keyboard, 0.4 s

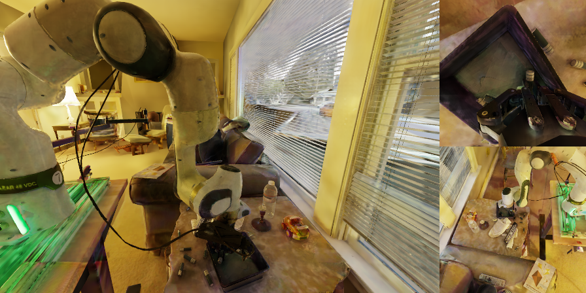R 20 556 486, -5 100 -1, -96 -4 28, 14. Camera 587, 1 28 96, 100 -2 0

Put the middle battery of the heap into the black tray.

> x14
